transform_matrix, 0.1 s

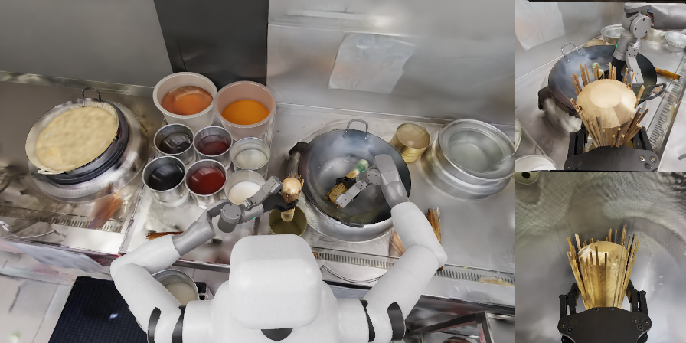R 552 -348 139, 26 23 -94, 63 70 34, 71. L 431 -93 324, 48 -81 -34, -86 -52 1, 57. Camera -93 42 1293, 54 -2 -84, -3 -100 1
right matrix: -0.735 0.628 0.257 0.552 0.677 0.699 0.230 -0.348 -0.035 0.343 -0.939 0.139; gripper: 0.071
left matrix: 0.182 -0.856 0.483 0.431 -0.290 -0.516 -0.806 -0.093 0.940 0.007 -0.342 0.324; gripper: 0.057

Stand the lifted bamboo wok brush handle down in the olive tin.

right gripper: 0.072
left matrix: 0.189 -0.858 0.478 0.434 -0.291 -0.513 -0.807 -0.095 0.938 0.013 -0.347 0.287; gripper: 0.016
